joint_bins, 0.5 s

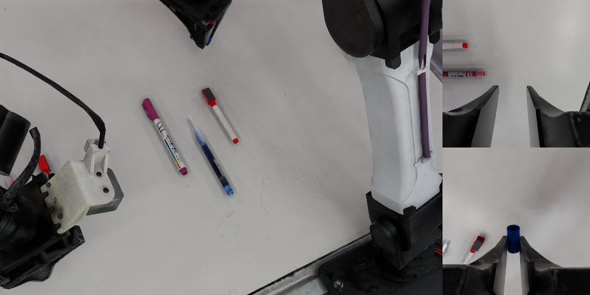R joints 9 118 94 -50 -8 -24, 424 -228 62, 25 18 -95, 57 -82 -1, 15. L joints -44 84 55 -47 14 44, 182 103 74, 0 -34 -94, -100 1 0, 35. Camera -116 13 703, 46 -23 -86, -45 -89 0

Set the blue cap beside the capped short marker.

158 119 116 128 125 116 0 128 128 128 128 128 128 106
